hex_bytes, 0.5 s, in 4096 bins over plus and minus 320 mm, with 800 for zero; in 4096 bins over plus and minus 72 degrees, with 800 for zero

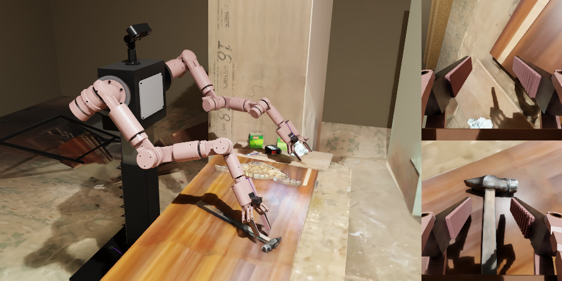R 184 816 1303, 40 81 -42, -71 -2 -71, 55. L 468 784 1945, 62 78 -11, -77 58 -27, 58. Camera 888, 0 34 94, 100 0 0

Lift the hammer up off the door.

7EB7F282480080080052E8047FB7FB80480361541C
